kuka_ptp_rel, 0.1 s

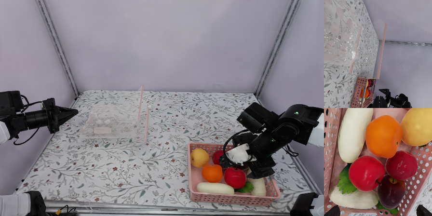R joints 43 64 53 -64 1 -63, 159 -254 146, 20 15 -97, 94 26 24, 88. L joints 19 64 40 -12 65 -58, 303 341 239, 61 -75 -25, 18 -18 97, 0. Camera -181 6 668, 76 2 -64, 2 -100 -1

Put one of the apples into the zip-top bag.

R: PTP_REL {A1 -0.21, A2 -0.19, A3 -0.14, A4 0.13, A5 -0.19, A6 -0.26}
R: GRIP(88.6)
